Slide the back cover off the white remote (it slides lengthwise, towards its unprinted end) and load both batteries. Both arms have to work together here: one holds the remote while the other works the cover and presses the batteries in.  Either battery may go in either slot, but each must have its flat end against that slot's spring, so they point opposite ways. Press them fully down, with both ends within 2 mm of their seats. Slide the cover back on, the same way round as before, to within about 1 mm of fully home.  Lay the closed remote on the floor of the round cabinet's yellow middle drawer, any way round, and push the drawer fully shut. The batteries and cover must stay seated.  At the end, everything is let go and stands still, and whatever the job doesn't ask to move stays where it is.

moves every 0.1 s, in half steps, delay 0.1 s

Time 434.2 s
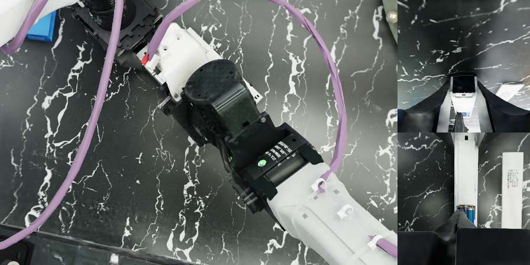C582 R496685289450569552572499570000 L482691305509599491571500570028

R541572456475500479500 L450558507501498524490
R541572456475500479500 L450558507501498524490
R541572456475500479500 L450558507501496524490
R542572458475500479500 L450558507501496524490
R544572457475500479500 L450558507501496524490
R544572457475500479500 L450558507501496524490
R541572456475500479500 L450558507501496524490
R541572456475500479500 L450558507501498524490
R541572456475500479500 L450558507501498524490
R544572457475500479500 L450558507501496524490
R533556466480500484540 L456554506501496522490
R525540476485500487540 L460550505501496520490
R517524484488500491534 L464546502500498518490
R510510500495502495500 L467540501500498516490
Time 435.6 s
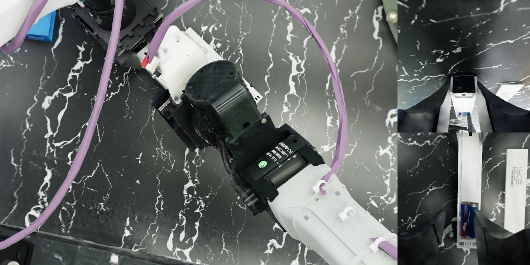C582 R496685287449570550571501571039 L482691305509599491571500570028

R510510500495502495500 L467540501500498516490
R508496506497502497500 L469538501499498515490
R505486511500500498500 L473534500499498513490
R502478516 L475532499499498513490
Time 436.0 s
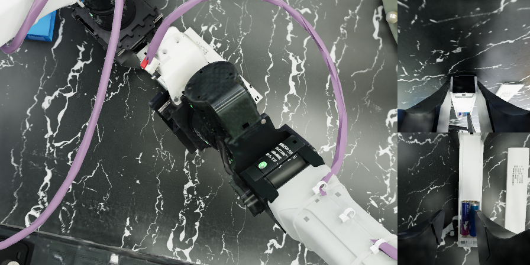C582 R496685287450571550571501571040 L482691305509599491571500570028

R498476519 L475532499499498513490
R498470525 L475532499499498513490
R496464530509502504500 L475532499499498513490
R495458532509502504500 L475532499499498513490
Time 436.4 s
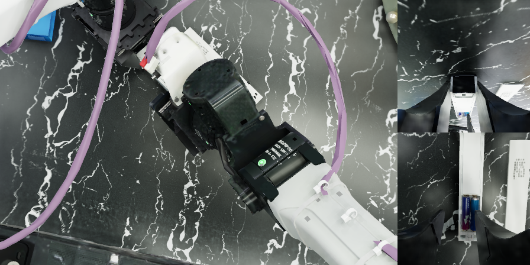C582 R497685286452574547571501571040 L482691305509599491571500570028

R494452536512502506500 L475532499499498513490
R492448539512502506500 L475532499499498513490
R491446541512502508500 L475532499499498513490
R492452539512500508500 L475532499499498513490
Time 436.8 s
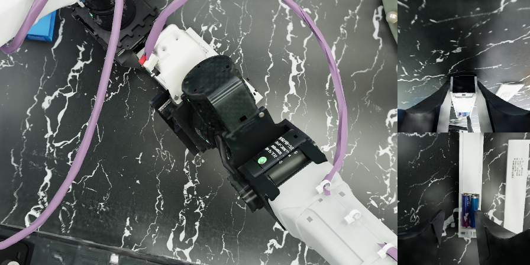C582 R497683286452574547571501570040 L482691305509599491571500570028

R494460536512500508500 L475532499499498513490
R493466534512500508500 L475532499499498513490
R491466533512500508500 L475532499499498513490
R491466533514500507500 L475532499499498513490
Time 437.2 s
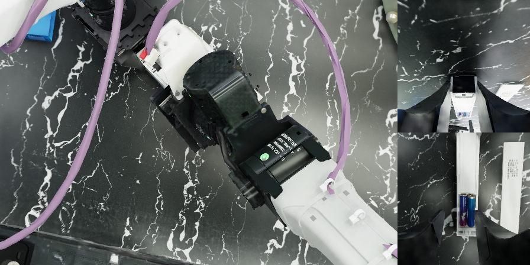C582 R498682287452574547571501570040 L482691305509599491571500570028

R491466533514500507500 L475532499499498513490
R491468531512500506500 L475532499499498513490
R489472525512498506500 L475532499499498513490
R489480517509498504500 L475532499499498513490
R494494508 L475532499499498513490
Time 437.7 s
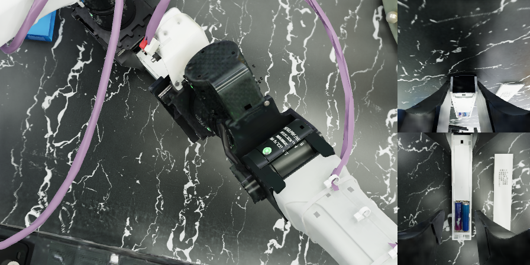C582 R497678290451571550571500570040 L482691305509599491571500570028

L475532499499498513490
L475532499499498513490
R500504498 L475532499499498513490
R502506498 L475532499499498513490
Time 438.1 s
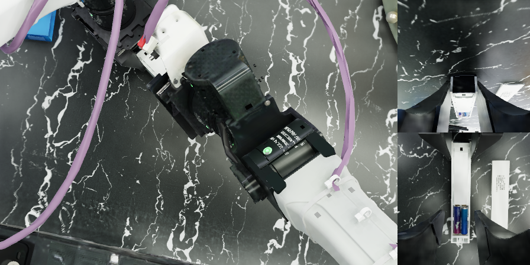C582 R496677291450570551571499570040 L482691305509599491571500570028

R502506498 L475532499499498513490
R501506496 L475532499499498513490
R501506496 L475532499499498513490
R502506498 L475532499499498513490
R502506498 L475532499499498513490
R502506498 L475532499499498513490
R501506496 L475532499499498513490
R501506496 L475532499499498513490
R502506498 L475532499499498513490
R502506498 L475532499499498513490
R502506498 L475532499499498513490
R530508507498500498507 L475532499499498513490
R553510515498500498507 L475532499499498513490
R568512519497500497505 L475532499499498513490
R555510514 L475532499499498513490
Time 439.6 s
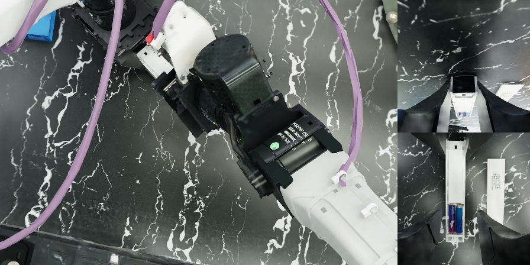C582 R500678293450570551572500570046 L482691305509599491571500570028

R541502507 L475532499499498513490
R531502501500494498500 L475532499499498513490
R533502501 L475532499499498513490
R535500502 L475532499499498513490
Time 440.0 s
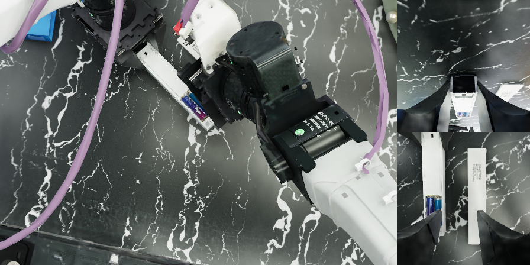C582 R507679295451571551572499570046 L482691305509599491571500570028

R531500501 L475532499499498513490
R526500498 L475532499499498513490
R524500497 L475532499499498513490
R524498497 L475532499499498513490
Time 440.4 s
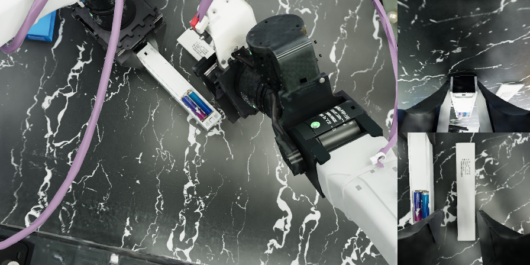C582 R511680297451571551572499570046 L482691305509599491571500570028

R524500497 L475532499499498513490
R519500494 L475532499499498513490
R512500491 L475532499499498513490
R508500490 L475532499499498513490
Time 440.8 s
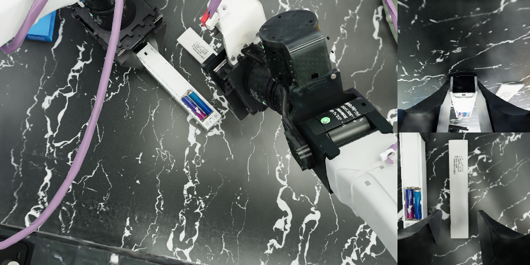C582 R513680298451571551572499570046 L482691305509599491571500570028

R506498490 L475532499499498513490
R506498490 L475532499499498513490
R506498490 L475532499499498513490
R506498492 L473532500499498513490
R506500492 L475532499499498513490
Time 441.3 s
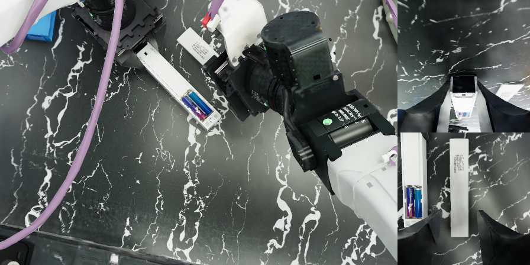C582 R513679298451570551571499570046 L482691305509599491571500570028

R505502495 L475532499499498513490
R503504495 L475532499499498513490
R502504498 L475532499499498513490
L475532499499498513490
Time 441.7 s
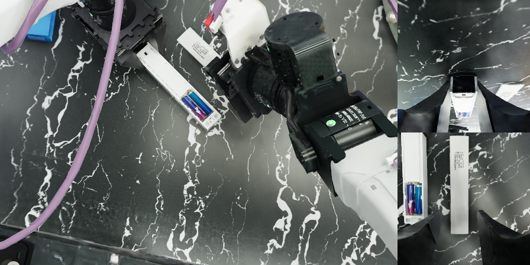C582 R514679297451571550571499571046 L482691305509599491571500570028

L473532500499498513490
L475532499499498513490
R497518503 L475532499499498513490
R493534506498498500500 L475532499499498513490
R492544508 L475532499499498513490
R490538510 L475532499499498513490
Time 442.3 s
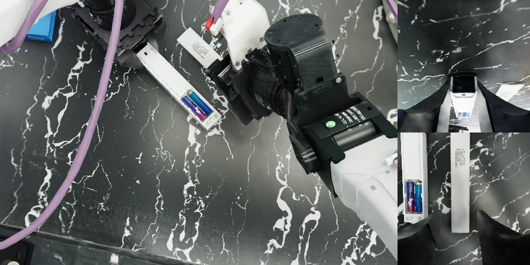C582 R514681296451572549571500571046 L482691305509599491571500570028

R490540510 L475532499499498513490
R490534510 L475532499499498513490
R489532513 L475532499499498513490
R488534511 L475532499499498513490
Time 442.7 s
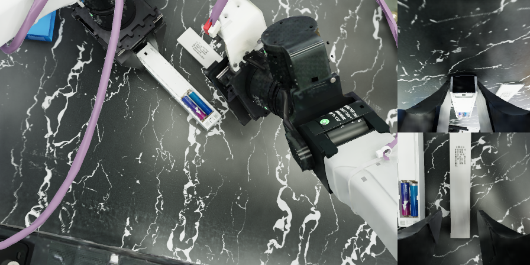C582 R514685297451572549571500571046 L482691305509599491571500570028

R488530511 L475532499499498513490
R490528509 L475532499499498513490
R490528509 L475532499499498513490
R491530506 L475532499499498513490
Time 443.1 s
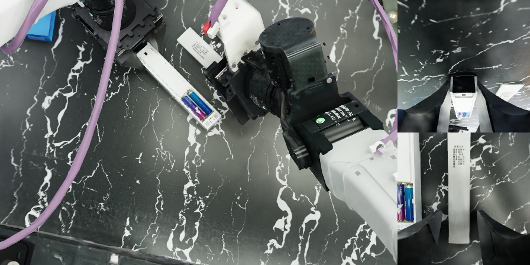C582 R514687297451572549571500571046 L482691305509599491571500570028

R491526506 L475532499499498513490
R491522506 L475532499499498513490
R491516506 L475532499499498513490
R489514507 L475532499499498513490
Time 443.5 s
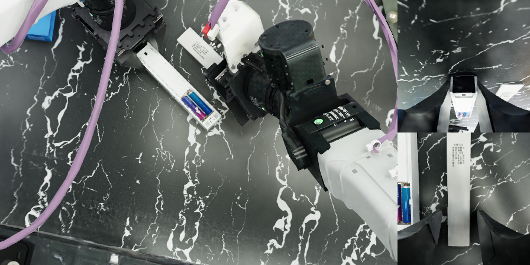C582 R514689297451572549571500571046 L482691305509599491571500570028

R491516506 L475532499499498513490
R491516504 L475532499499498513490
R493514504 L473532500499498513490
R495506503 L475532499499498513490
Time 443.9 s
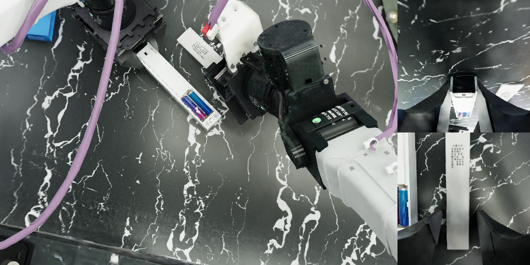C582 R513690298451572549571500571046 L482691305509599491571500570028

R498504502 L475532499499498513490
L475532499499498513490
L475532499499498513490
R499504496 L475532499499498513490
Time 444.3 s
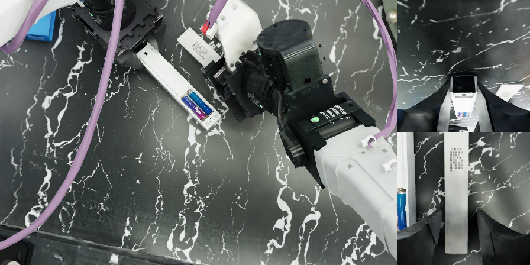C582 R513690299450571550570500571046 L482691305509599491571500570028

R501504496 L473532500499498513490
R501504496 L475532499499498513490
R501504496 L475532499499498513490
R502502498 L475532499499498513490
R501504496 L475532499499498513490
R502504498 L475532499499498513490
R502502498 L475532499499498513490
R502504498 L475532499499498513490
R502502498 L475532499499498513490
R502502498 L473532500499498513490
R502502498 L475532499499498513490
R500502498 L475532499499498513490
R500502498 L475532499499498513490
R499502494498500500460 L487508499499500506518
R494502491498500500460 L500484500500500500518
R496502493498500500466 L500484502500500500516
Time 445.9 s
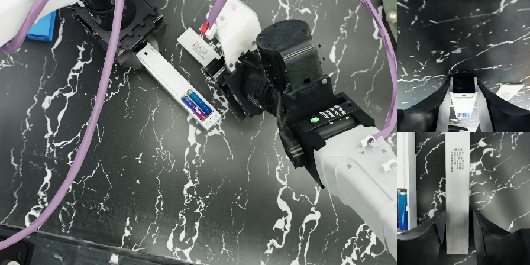C582 R513690299450571550570500571031 L482692306508599491571500570037

R499502494498500498474 L502480502
R501502494498500500474 L502482500
R501486494498500500474 L502488491
R499468496 L505490487
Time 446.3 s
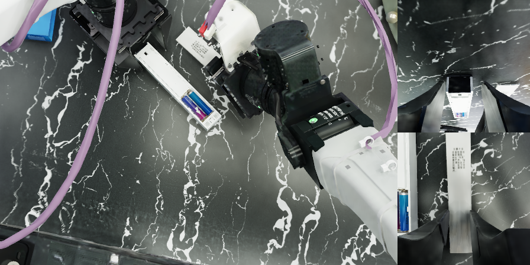C582 R512690299450571550570500571027 L483691307509599492571499570045

R498460484 L506490488
R498454474500502500490 L502492491
R495448470 L502490491
R495446477505504503490 L500492492
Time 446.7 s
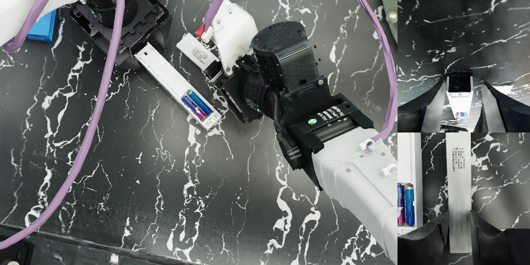C582 R512689295451574547570501572027 L483691306509599492572499570045

R499448486507504505490 L500490492
R500452492507506505490 L500490492
R500456492507506505490 L500492492
R498456492510504506490 L501492494
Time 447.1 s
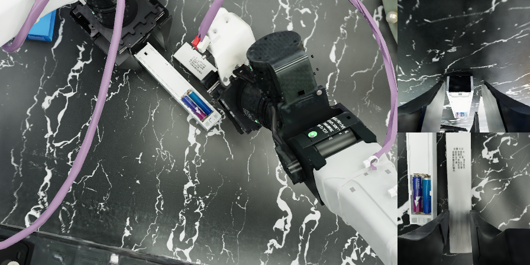C582 R512687292452575546570501571027 L483691306508599492571500570045

R496454493510504506490 L501492494
R498456498510504506490 L499492496
R497458505510504506490 L500492498
R498462509510504506490 L500492500
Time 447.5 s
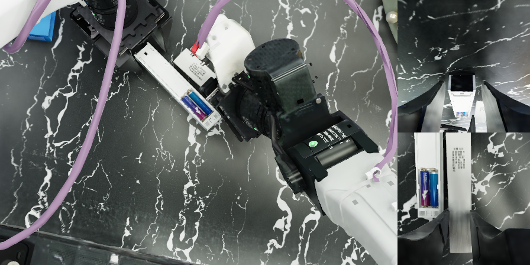C582 R512685289452575546571501571027 L483691306508599491571501570045

R498462509510502506490 L500494500
R496462511512502508490
R496464511512502508490
R498476509507502505490
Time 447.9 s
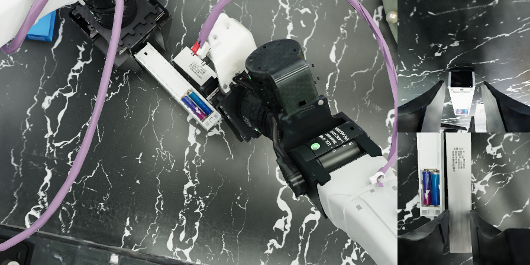C582 R512683289452574547571501570027 L483690306508599492571500570045

R498490509505500503490
R500498508
R497500507
R499500506
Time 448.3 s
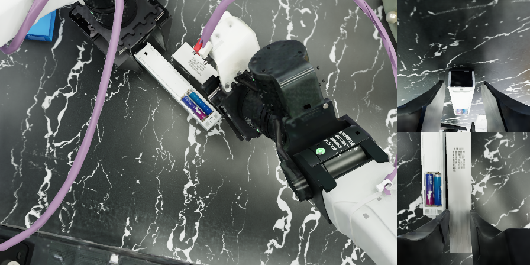C582 R511681290451572549571501570027 L483690306508599492571500570045

R498502502
R500504502
R500504500
R500506500
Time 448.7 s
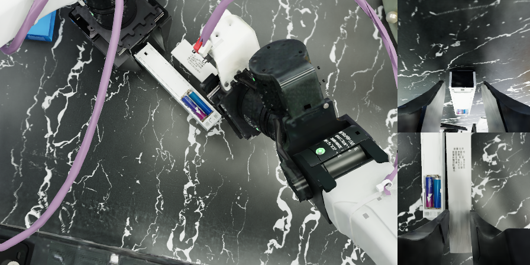C582 R511680290451571550571500570027 L483690305508599491571500570045

R502506500
R502506500
R502506500
R500506498
R500506498
R500504498
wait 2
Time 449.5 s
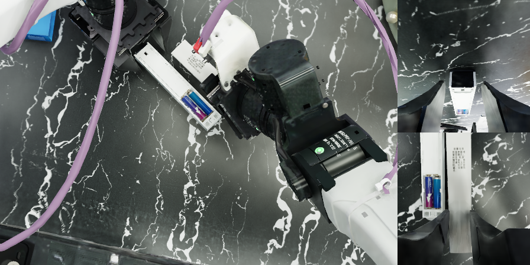C582 R511681290451571550571500570027 L483690305508599491571500570045

hold
R484502483500502500490 L500500502502500500522
R468502466 L500500502500500500522
R458502458500506500490 L500500502502500500516
R456496459500506502490
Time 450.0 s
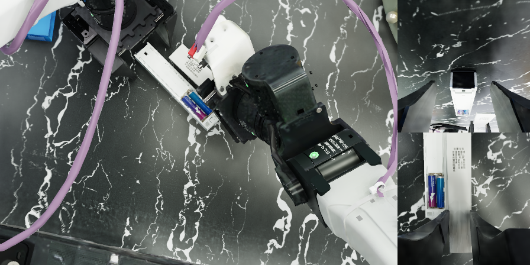C582 R508683286451573548570500571027 L483690305508599491571501570067

R473484480503510503490
R489478498503510505490
R495478507505510505490
R492478510506508507490
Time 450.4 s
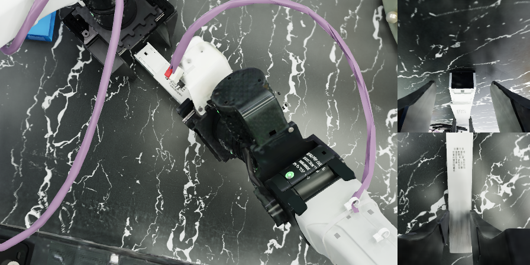C582 R505684283453574548571500570027 L483690306508599492571500570067

R483482516506506507490
R478484521503504505490
R478486519503504505490
R474488522503504505490
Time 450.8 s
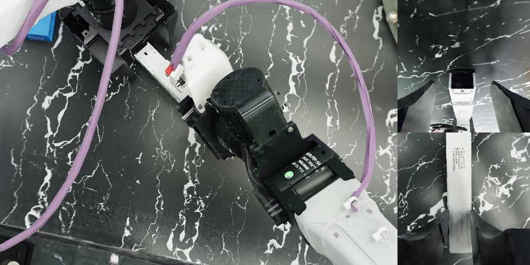C582 R504684284453573549572500569027 L483690306508599492571500570067

R475484524505502505490
R473482525505502505490
R476482522503502505490
R478486519503502505490
